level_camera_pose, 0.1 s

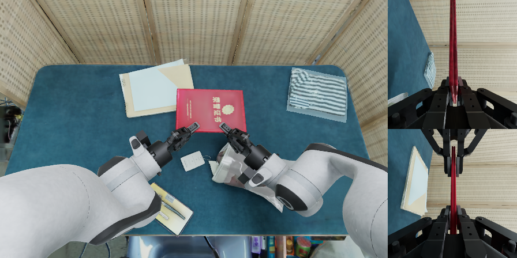R 106 675 264, -70 3 72, -2 -100 3, 9. L 5 675 265, 77 3 64, 2 -100 2, 10. Camera 871, 1 93 36, 100 -1 0
R526669316430503572498400503009 L501669316577503564502400502010

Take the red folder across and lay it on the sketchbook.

R526669316430504572498400503000 L501669316577504564503400502000
